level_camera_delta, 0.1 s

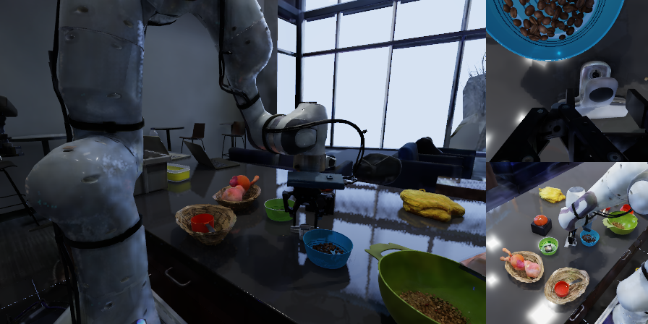R 176 329 647, -2 100 2, -98 -3 20, 57. Camera 370, 0 21 98, 100 2 0

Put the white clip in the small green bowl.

R500518493498499498499
